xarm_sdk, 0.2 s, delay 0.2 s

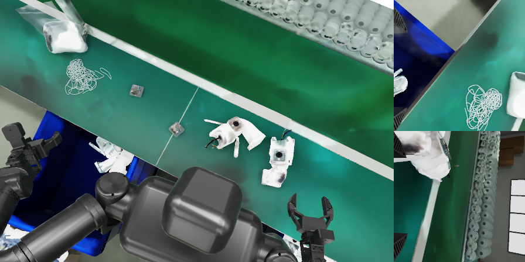R 226 -354 540, 93 20 -29, 22 -97 3, 94. L 89 637 512, 52 36 -78, 56 -83 0, 94. Camera 85 20 1554, 20 7 -98, 34 -94 0
right.set_servo_cartesian([225.6, -353.5, 539.8, 174.3, -72.8, 18.2])
right.set_gripper_position(850)
left.set_servo_cartesian([89.1, 636.9, 512.0, -180.0, -39.1, 34.3])
left.set_gripper_position(850)

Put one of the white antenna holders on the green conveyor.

right.set_servo_cartesian([222.3, -329.9, 526.4, 175.8, -74.9, 15.0])
left.set_servo_cartesian([89.1, 637.0, 512.0, -179.9, -38.9, 34.2])
